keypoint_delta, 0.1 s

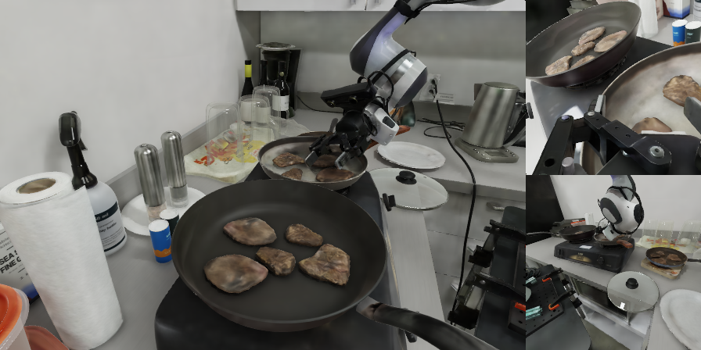R 131 300 600, -64 40 -66, -57 33 75, 87. Camera 481, 0 48 88, 100 -1 0

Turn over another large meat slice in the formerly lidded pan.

R501497499503500496498503504
